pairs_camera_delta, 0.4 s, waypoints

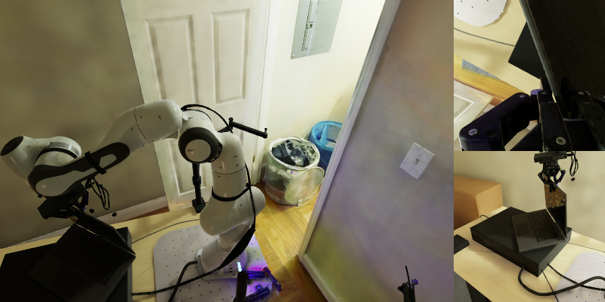R -518 226 936, 16 70 70, -73 55 -39, 15. Camera 1000, 0 -76 -65

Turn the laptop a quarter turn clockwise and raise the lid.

position x=+35 y=+11 z=-10 rotation rx=+1.2 ry=+12.7 rz=+13.6 grip=-15
